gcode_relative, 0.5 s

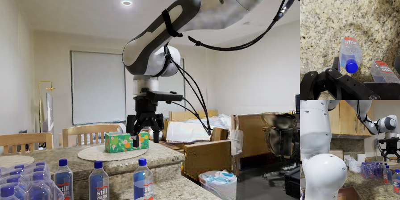R 511 -43 240, -2 2 -100, 0 100 2, 88. Camera 25 405 381, 72 -70 2, -69 -72 -3

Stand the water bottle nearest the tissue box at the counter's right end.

G91 G1 X24.6 Y-12.2 Z-6.3 A-0.3 B-0.2 C-0.1 S87.8
